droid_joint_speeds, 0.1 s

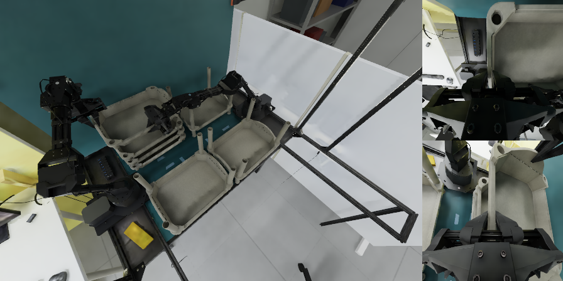R joints -5 38 -45 -18 50 -13, 109 206 258, 30 73 -62, 89 2 46, 11. L joints 67 -20 4 3 108 -25, 220 387 328, 1 6 -100, 4 -100 -6, 13. Camera -451 275 867, 43 -36 -83, -63 -77 0

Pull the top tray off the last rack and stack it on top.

[0.01, -0.07, 0.24, -0.06, -0.16, 0.08, 1.00, -0.05, -0.03, 0.17, -0.01, -0.14, -0.06, 1.00]
